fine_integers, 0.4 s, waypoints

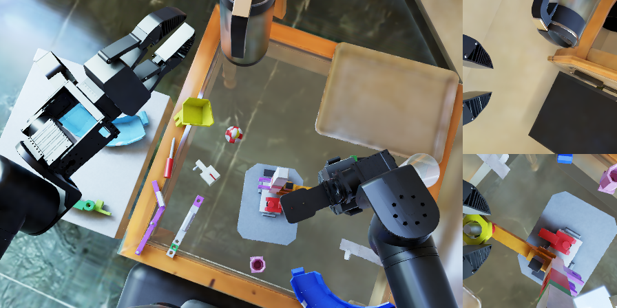R 339 -133 104, 0 2 -100, 76 64 1, 35. L 444 179 429, 89 -45 1, 17 36 92, 29. Camera 172 16 1086, 18 6 -98, 31 -95 0
33865,-13322,10441,-13210,-28427,-214,3548,44353,17931,42911,11523,10874,5447,2856

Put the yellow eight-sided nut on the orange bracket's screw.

34024,-13640,10007,-13184,-28454,-200,0,44362,17910,42913,11534,10873,5444,2958
